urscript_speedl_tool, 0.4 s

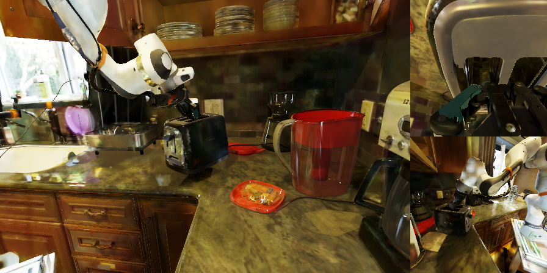R -47 160 809, 39 86 32, -66 1 75, 20. Camera 372, -1 27 96, 100 5 0

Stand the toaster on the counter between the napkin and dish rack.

speedl(in_tool([0.069, 0.104, -0.037, -0.22, -0.01, -0.39]), a=5)
rq_move(254)
